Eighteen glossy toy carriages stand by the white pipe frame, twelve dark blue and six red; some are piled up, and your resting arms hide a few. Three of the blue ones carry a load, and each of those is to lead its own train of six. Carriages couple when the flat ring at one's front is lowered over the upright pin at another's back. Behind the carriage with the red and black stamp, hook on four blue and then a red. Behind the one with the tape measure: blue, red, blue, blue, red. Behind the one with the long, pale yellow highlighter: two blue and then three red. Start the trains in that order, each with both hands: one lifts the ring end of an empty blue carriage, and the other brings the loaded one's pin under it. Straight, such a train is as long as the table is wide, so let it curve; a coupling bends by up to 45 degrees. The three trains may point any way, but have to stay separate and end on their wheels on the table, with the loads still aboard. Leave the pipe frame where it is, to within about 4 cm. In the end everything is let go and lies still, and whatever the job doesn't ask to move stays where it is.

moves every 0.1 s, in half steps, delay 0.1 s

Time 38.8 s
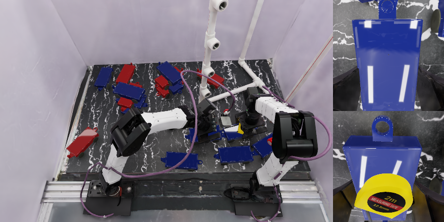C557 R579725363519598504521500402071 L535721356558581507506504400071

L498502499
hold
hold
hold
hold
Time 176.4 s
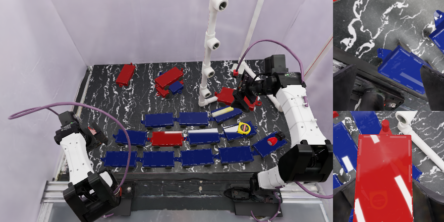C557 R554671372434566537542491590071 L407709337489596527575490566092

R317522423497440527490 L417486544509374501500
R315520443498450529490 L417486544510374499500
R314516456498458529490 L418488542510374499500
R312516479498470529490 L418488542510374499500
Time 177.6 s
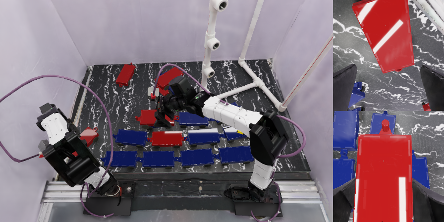C557 R471685363413549504505501600071 L384710351482598502433486573092

R340516630507558514490 L467524500498464503500
R356524621506556513490 L472526499493478503500
R372528610507554512490 L476528497492486502500
R401538591505548510490 L478518493493492503500
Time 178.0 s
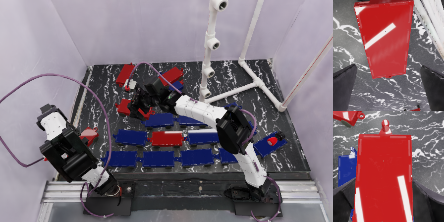C557 R446690379414545524527499596071 L382714351485599499421489561092

R419546578506542509490 L480508494497494505500
R445558560503532507490 L480502494497496508500
R461564546502526504490 L480500494497496508500
R479568532501518503490 L483502494497496508500
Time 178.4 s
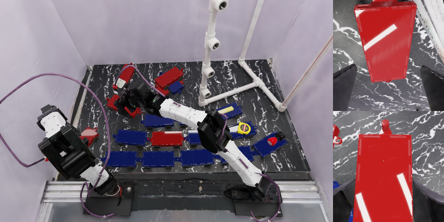C557 R433699388418543538542499591071 L382715352486599497420490560092

R487562525503514502490 L483502494497496508500
R489554517505508503490 L484500495498496506500
R489552514505506503490 L489502495
R489550510503504502490 L493502496
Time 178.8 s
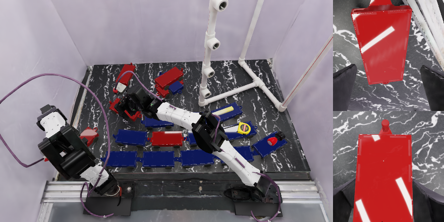C557 R432708391421546542546499589071 L380715351483599497420488559092

R493554507
R494546506
R494530506
R494520506 L504502498
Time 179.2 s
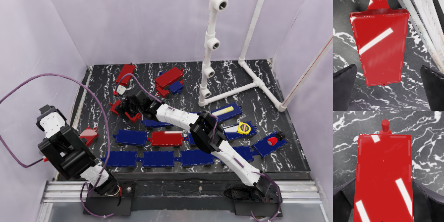C557 R432713391422547541547499589071 L379715351482598496420487558092

R494518506 L504502498
R495520504 L504502498
R495520504
R496520502
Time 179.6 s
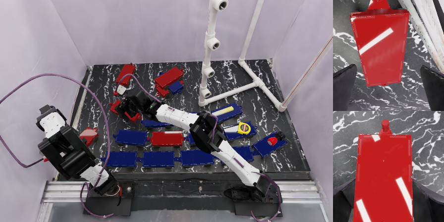C557 R432713391422546542547499588071 L379715351482598496420488558092

R496514502
R498508503
hold
R501496503
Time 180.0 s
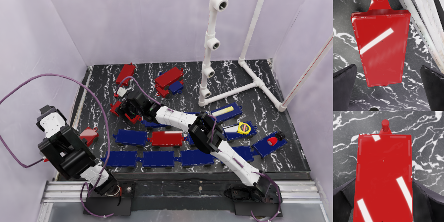C557 R431716391422545543548498588071 L379716351482598496420488558092

hold
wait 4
R504500500
R504502500
R503504502
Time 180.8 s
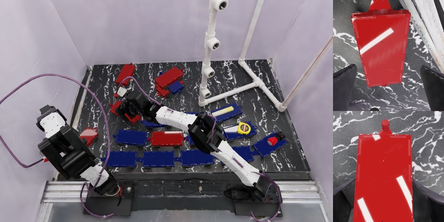C557 R431716391422545543548498588071 L379716351482598496420488558092

R502496504
R501492503
R501492503
R500492504
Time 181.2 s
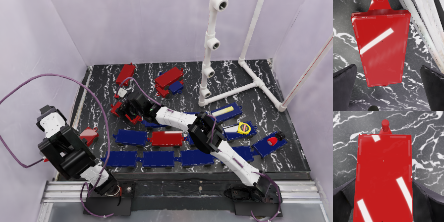C557 R432717391422546543548498588071 L379716351482598496420488558092

R500490504
R500488504
R500488504
R500490504
R500490504
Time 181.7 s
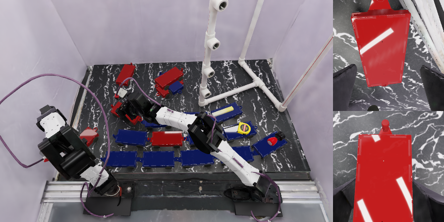C557 R431717391422546543548498588071 L379716351482598496420488558092

R501492503
R499492502
R499492502
R499492502
R499492502
R499492502
R499494502
R499492502
R500494500
R498492499
R500494500
R500494500
R499494502
R500494500
R499494502
R499494502
R500494500
R500502500 L500508500497500498500
R502510501498500499490 L501518498493500496500
R502520501 L501530498491500492500
R503530499498500496490 L502542497488500490500
R503536499496500495490 L502548497486500489500
R504542498496500495490 L501548498486500489500
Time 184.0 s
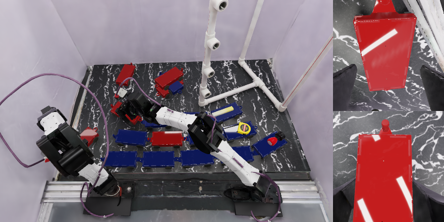C557 R431717391422545543548498588071 L380719350486599492419493558092

R504542498496500495490 L500540500489500491500
R504542498496500495490 L498534503493500493500
R504542498496500495490 L494522506
R504542498496500495490 L493516507
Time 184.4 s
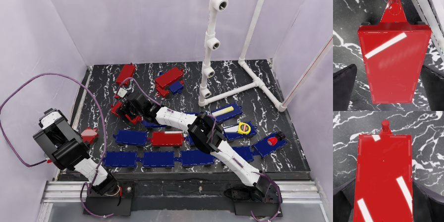C557 R431717391422545543548498588071 L381725349492599486419501559092

R504542498496500495490 L493512507
R504542498497500493490 L494510506
R506536499496500495490 L498510503
R504524498 L498510503
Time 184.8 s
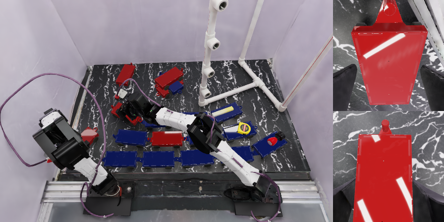C557 R431720391422546543548498588071 L380725350491599487419500558092

R504514498 L498508503
R503508499 L499506502
R504510498
R503508499
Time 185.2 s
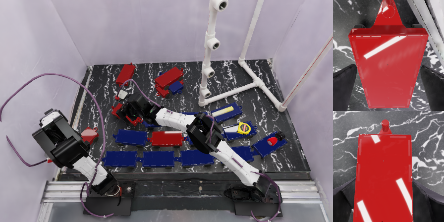C557 R431721391423546543548498588071 L380727350492599487419501558092

R503508499
R504508498
R503508499
R503508499
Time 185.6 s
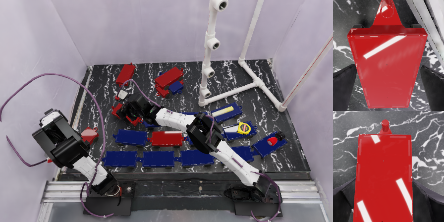C557 R432721391423547543548499588071 L380727350491599487419501558092

R501504498
hold
hold
hold
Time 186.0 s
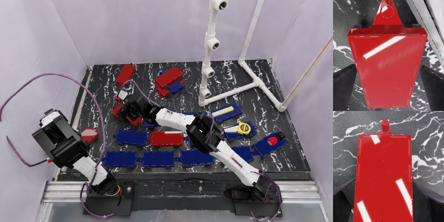C557 R432722391423547543548499588071 L380727350491599487419501558092

R501500498499500497522 L500498500498500499467
R501500498499500497522 L500498500498500499467
R501500498499500497519 L500498500498500499475
L500498500498500499489
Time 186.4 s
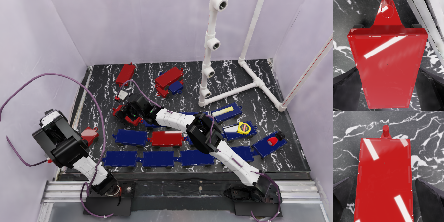C557 R432722391423547543548499588091 L380727350492599487419501559070

L500498500500500500489
L500498500500500500489
hold
R499494502
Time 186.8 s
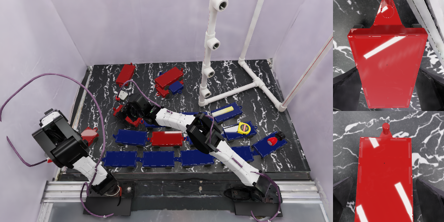C557 R432723391424549542548499588091 L380727350492599487419501559071

R498492503
R495490504
R495490504
R496490502
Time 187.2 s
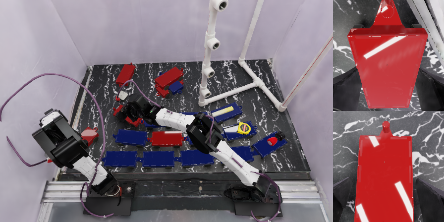C557 R432723391424549542548499588091 L380727350492599487419501559071

R499492502
R500496500
R500496500
R500496500
R500496500
R500496500
hold
R500496500
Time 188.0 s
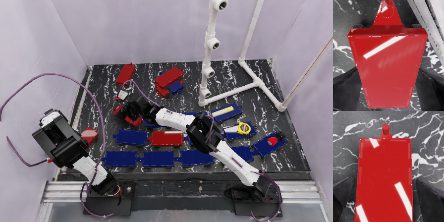C557 R432723391423548542548499588091 L380727350492599486419501559071

R500496500
R499496502
hold
R500496500
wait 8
R499484502502500504500 L495488504502500504490
R499470502 L494478506507500507490
R496442502506500509500 L492458509511500512490
R496410502509500513500 L491442511518500516490
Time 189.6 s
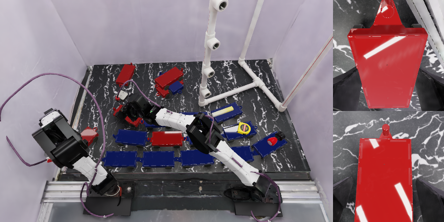C557 R432723391423548543548499588091 L380726350491599487419500559071

R495388504510500514500 L495434508514504516490
R492372505511500516500 L501434503508510510490
R498378499510496514500 L510448495497526508490
R508396491506492509500 L520458487490542508490
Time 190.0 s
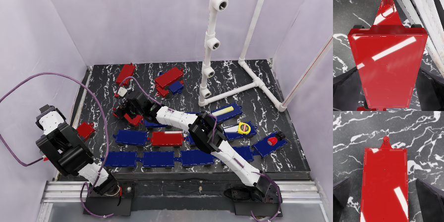C557 R431714391421544544548498588091 L378716352484599495420490559071

R532416473502480504500 L533470478485566512490
R555434452498468499500 L538474477482586517490
R585450426494450494500 L534476477483602522490
R600448412496436495500 L531482475481610526490
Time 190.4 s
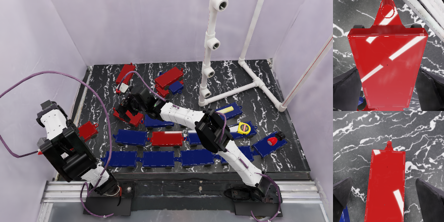C557 R437704388418543538541498591091 L383710351478598498440488579071

R609446397498424496500 L522484476481614526490
R611448383499418494500 L510482488486616529490
R614458371498412492500 L499476497492616528490
R616472363496410488500 L495476504496616528490
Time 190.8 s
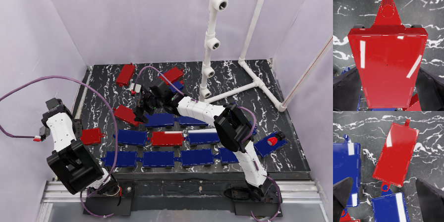C557 R454696378412546514514497599091 L388705348470595506489490599071

R616486363493412486500 L494484510498608525490
R616494363491416485500 L497494515503602521490
R611502372488426485500 L496514517504586517490
R606498380487434487500 L495528518505576515490
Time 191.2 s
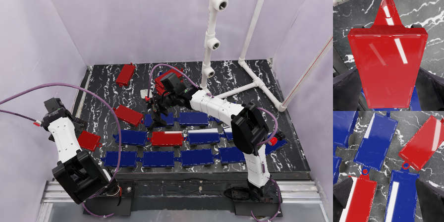C557 R469692365415551484477494597091 L389701347467592521537493593071

R591490392488442490500 L493544519507554512490
R579480403488448492500 L491552521510540511490
R565476418489456498500 L491554521505526503490
R556478427488464500500 L490552520500516500490
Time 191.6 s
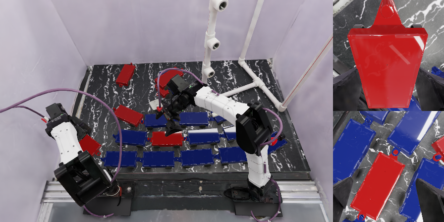C557 R482694354426557463453496588091 L390708346471592526559495581071

R544488438486474500500 L489540521499510497490
R532490450486480500500 L492540516498506496490
R520486458484488502500 L494528513
R515484462483492501500 L495518511
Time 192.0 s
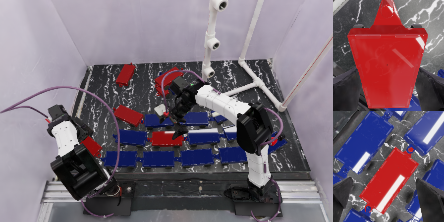C557 R487694350432558456443496582091 L389712347475594524562497578071

R512482467483496501500 L495514511506504502490
R511482469483496501500 L495514511506502502490
R509482470483498501500 L495514511506502502490
R509482470481498500500 L495514511
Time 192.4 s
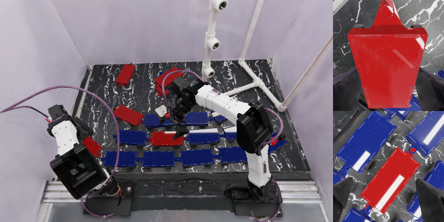C557 R487694349433558455441495581091 L389713347475594524562496578071

R508484472483498501500 L495512508
R507486478487498501500 L495506508
R503488488493500500500 L496502507
R502490494 L498500503
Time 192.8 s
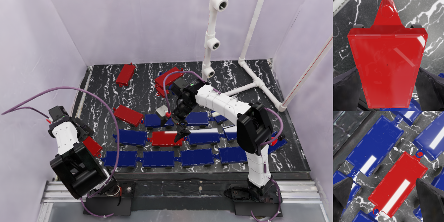C557 R488693346433555450441501580091 L389714348475593526563495578071

R500494500
R499496502
R498498503 L502502497
R498498503
